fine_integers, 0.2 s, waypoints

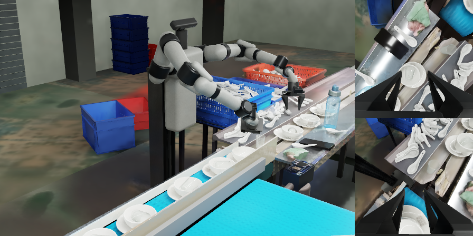R 389 62 112, -44 57 -70, 83 56 -7, 43. L 487 355 168, 20 -27 -94, -81 -58 0, 59. Base. Camera 1203 -1578 835, -57 75 -34, 80 60 0
38935,6154,11156,-11491,-20830,-4033,4258,48680,35485,16818,26282,-13543,4535,5935,0,0,0

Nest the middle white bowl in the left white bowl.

39260,3576,11461,-10320,-21769,-3096,3706,48680,35503,16812,26305,-13541,4535,5870,-7,-3,2
